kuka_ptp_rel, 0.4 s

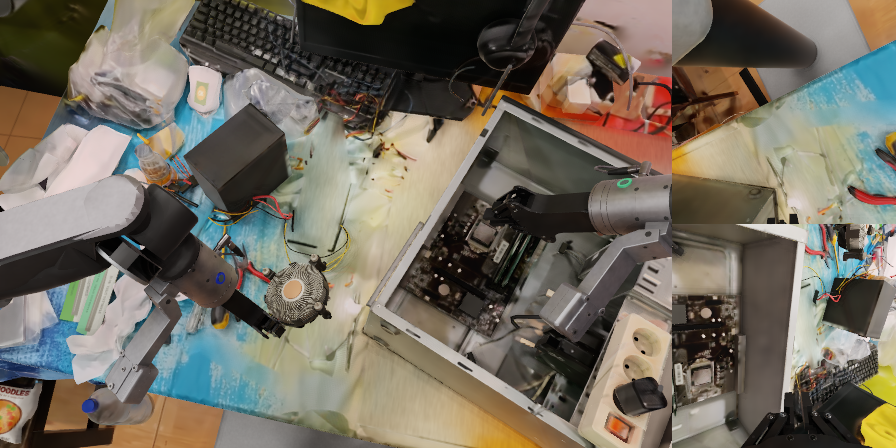R joints 123 65 -128 -94 3 -52 40, 440 -198 283, 17 59 -79, 20 77 61, 7. L joints -59 54 66 -122 12 -52 -75, 259 64 186, -11 -40 -91, 41 82 -41, 13. Camera 163 -45 883, 35 7 -93, 20 -98 0

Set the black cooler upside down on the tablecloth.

R: PTP_REL {A1 1.57, A2 -2.72, A3 -1.49, A4 1.54, A5 1.97, A6 1.84, A7 5.39}
R: GRIP(5.8)
L: PTP_REL {A1 -9.23, A2 -2.99, A3 11.12, A4 -1.00, A5 1.11, A6 3.65, A7 -2.67}
L: GRIP(0.0)
